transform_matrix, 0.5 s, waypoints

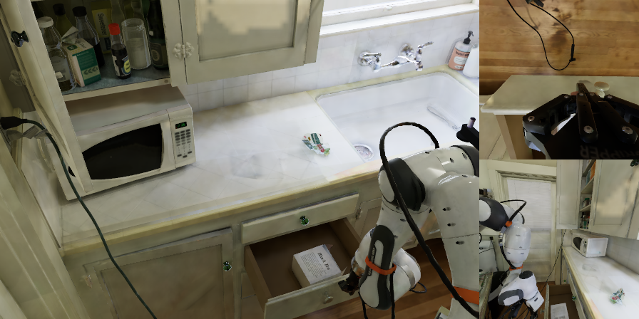R 338 -245 -207, 11 -4 -99, 53 85 2, 0. Camera 158 572 1075, 46 -58 -68, -78 -62 0
matrix: -0.842 0.528 0.108 0.338 0.527 0.849 -0.039 -0.245 -0.112 0.024 -0.993 -0.207; gripper: 0.000

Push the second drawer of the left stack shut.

matrix: -0.820 0.538 0.197 0.363 0.523 0.843 -0.127 -0.270 -0.235 -0.001 -0.972 -0.253
